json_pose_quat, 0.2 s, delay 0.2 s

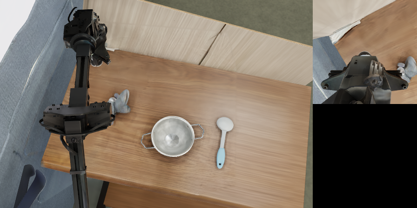R 455 143 76, 4 2 -100, -43 -90 -4, 21. Camera 7 -114 883, 41 10 -91, 23 -97 0
{"arm": {"position": [0.455, 0.143, 0.076], "rotation": [0.016, -0.975, 0.221, -0.015], "gripper": 0.021}}

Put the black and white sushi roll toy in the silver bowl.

{"arm": {"position": [0.439, 0.120, 0.076], "rotation": [0.015, -0.976, 0.219, -0.011], "gripper": 0.015}}
